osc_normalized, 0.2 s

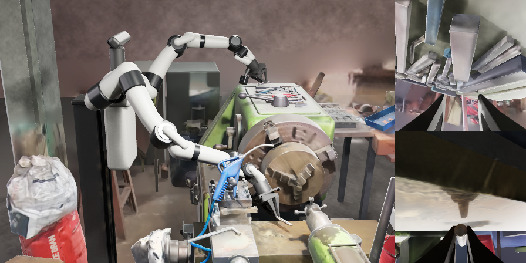R 625 -283 -244, 47 -47 -75, 76 64 7, 10. L 587 501 68, 53 30 -79, -63 77 -12, 30. Camera 494 -1751 610, -10 93 -34, 99 11 0

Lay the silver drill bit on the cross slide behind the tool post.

[0.000, 0.000, 0.000, 0.000, 0.001, 0.001, 1.00, 0.012, 0.005, -0.017, 0.010, -0.007, -0.003, 0.29]
